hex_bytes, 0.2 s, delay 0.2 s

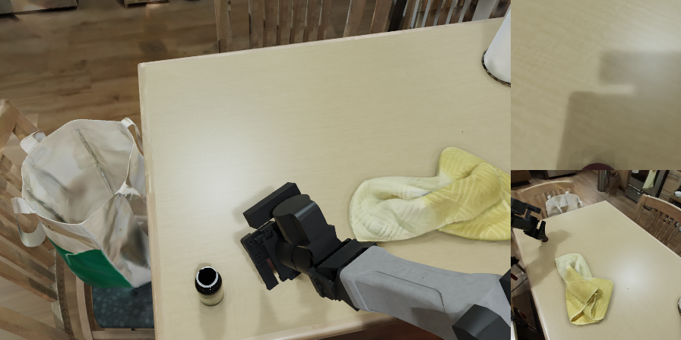R 41 754 321, -42 73 54, 79 -1 62, 68. Camera 797, 0 83 56, 100 0 0

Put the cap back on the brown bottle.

7CC8038567FF807800152
